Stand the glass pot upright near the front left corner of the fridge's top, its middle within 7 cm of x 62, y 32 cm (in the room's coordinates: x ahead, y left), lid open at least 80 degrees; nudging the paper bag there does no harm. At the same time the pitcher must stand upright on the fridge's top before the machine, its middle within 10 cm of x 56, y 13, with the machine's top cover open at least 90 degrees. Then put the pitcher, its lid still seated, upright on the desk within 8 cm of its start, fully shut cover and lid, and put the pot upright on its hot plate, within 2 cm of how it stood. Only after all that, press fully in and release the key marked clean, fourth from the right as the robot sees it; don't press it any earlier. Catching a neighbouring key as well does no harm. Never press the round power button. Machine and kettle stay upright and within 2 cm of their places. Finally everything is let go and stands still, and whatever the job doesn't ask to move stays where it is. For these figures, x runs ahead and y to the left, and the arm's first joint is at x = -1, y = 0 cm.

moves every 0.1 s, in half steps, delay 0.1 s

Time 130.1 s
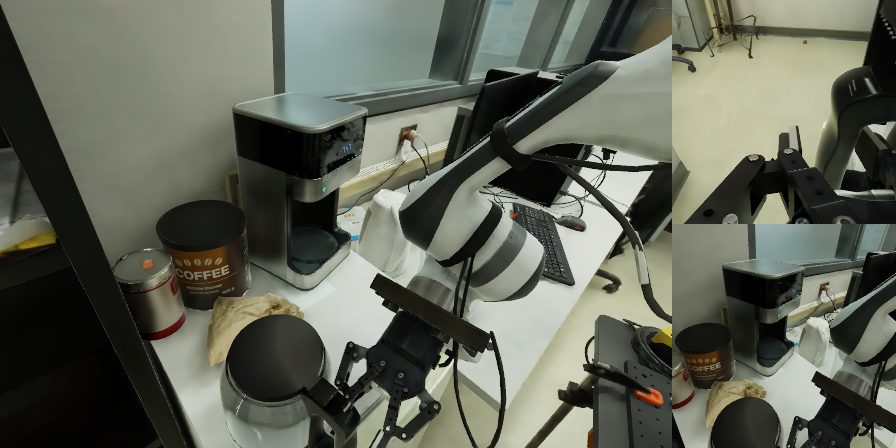C534 R512607290443540429422501563045e610482303

R490516494505502498500
R492514499505502498500
R495514502505502498500
R495512502
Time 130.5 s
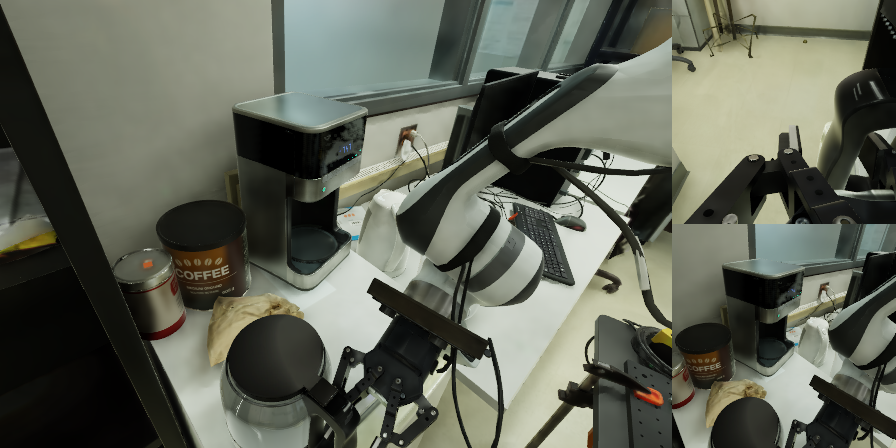C534 R512607289443540429422501563045e609482303

R495512502
R496510500
R496508499
R498504499
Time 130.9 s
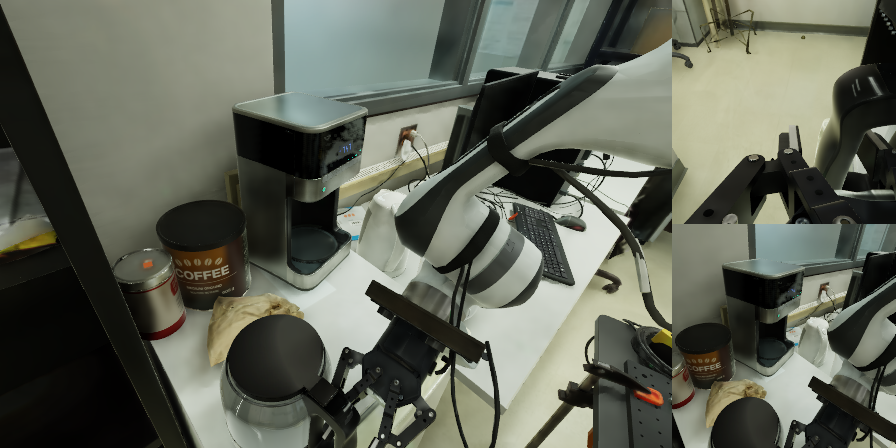C534 R511608289443542430423501564045e609483302

hold
hold
R500500504
hold
hold
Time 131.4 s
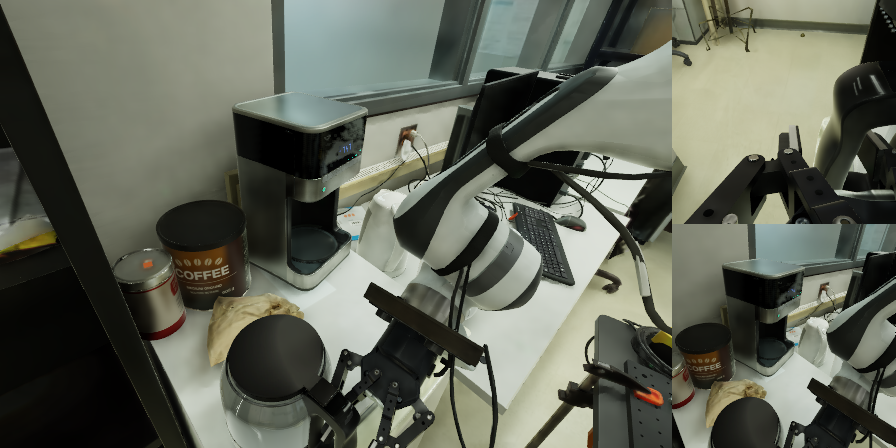C534 R511609289443543430423501564045e608483302

hold
hold
hold
R501498498500500500460
R501498498500500500460
